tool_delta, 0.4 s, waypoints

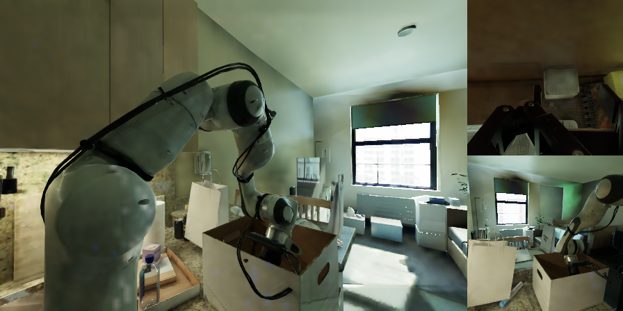R 72 452 606, -43 81 -40, -69 -1 73, 63. Camera 541, 0 -1 100, 100 1 0

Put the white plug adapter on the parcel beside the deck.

R493494502503498499501
